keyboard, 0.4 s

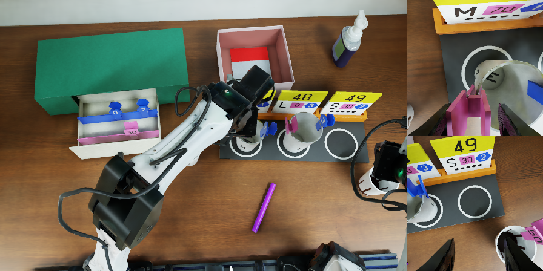R 386 658 217, 12 78 61, 98 1 -20, 38. L 89 771 321, 15 96 24, 99 -13 -10, 36. Camera 897, 1 93 36, 100 -1 0

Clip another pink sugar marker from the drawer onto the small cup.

L> a4 r39 s5 i2 l2
